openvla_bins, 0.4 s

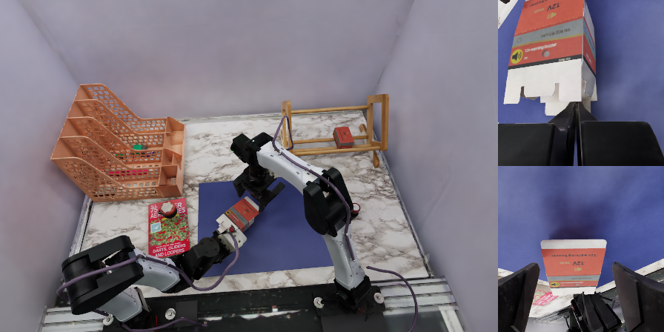R 11 114 950, 4 59 80, 74 52 -43, 88. L -69 235 943, 54 -36 76, 65 75 -11, 0. Camera 934, -2 -56 -83

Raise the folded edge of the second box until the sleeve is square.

112 146 121 127 124 132 255 128 128 128 128 129 129 0
